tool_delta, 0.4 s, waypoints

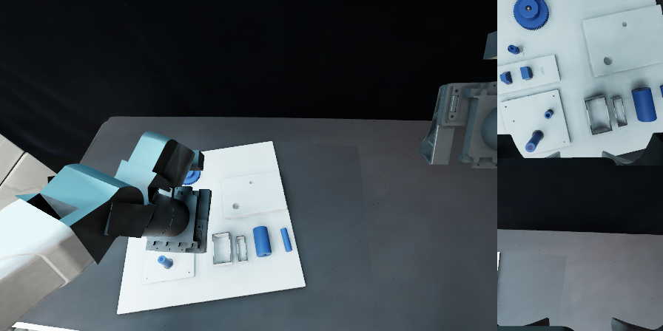R 280 328 232, 6 67 74, 100 -1 -8, 73. L -146 445 133, 7 95 31, 100 -4 -9, 49. Camera 561, -8 82 56, 100 9 0

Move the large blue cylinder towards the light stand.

R500500500500500500501 L525589512511486477499
